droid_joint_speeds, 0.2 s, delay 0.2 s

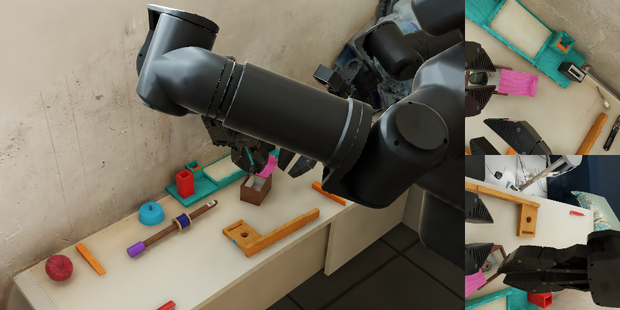R joints -62 -55 85 -118 -49 24 27, 364 29 93, 0 77 -64, 100 0 0, 27. L joints 60 142 42 -109 108 32 -3, 425 80 89, 10 -38 -92, -83 -54 13, 18. Camera -318 775 904, 60 -51 -61, -65 -76 0

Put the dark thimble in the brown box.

[0.00, 0.00, 0.00, 0.00, 0.00, 0.00, 0.00, 0.75, 0.12, 0.03, -0.01, 0.04, -0.06, -0.07, 0.02, 0.89]
